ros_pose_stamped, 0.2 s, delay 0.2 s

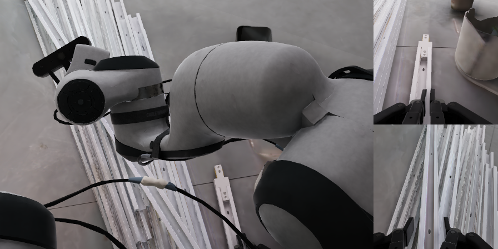R 517 228 92, 56 26 -79, 58 -80 15, 48. L 193 -144 22, 76 17 -63, 23 -97 2, 9. Camera 47 -35 883, 43 2 -90, 6 -100 0
right_pose: {position: {x: 0.5166, y: 0.2278, z: 0.0922}, orientation: {x: -0.892, y: -0.312, z: -0.324, w: 0.030}}
right_gripper: {position: 0.0485}
left_pose: {position: {x: 0.1926, y: -0.1442, z: 0.0219}, orientation: {x: -0.895, y: -0.112, z: -0.430, w: 0.040}}
left_gripper: {position: 0.0085}

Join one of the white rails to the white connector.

right_pose: {position: {x: 0.5133, y: 0.2232, z: 0.0814}, orientation: {x: -0.892, y: -0.313, z: -0.324, w: 0.029}}
right_gripper: {position: 0.0481}
left_pose: {position: {x: 0.1925, y: -0.1443, z: 0.0221}, orientation: {x: -0.895, y: -0.112, z: -0.430, w: 0.040}}
left_gripper: {position: 0.0000}
